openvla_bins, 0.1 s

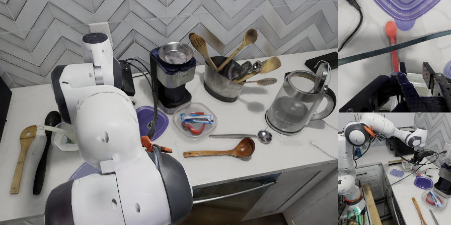R -236 -1 940, -10 60 79, 22 79 -57, 29. Camera 865, 0 -62 -78

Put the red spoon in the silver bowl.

126 129 130 128 128 128 87
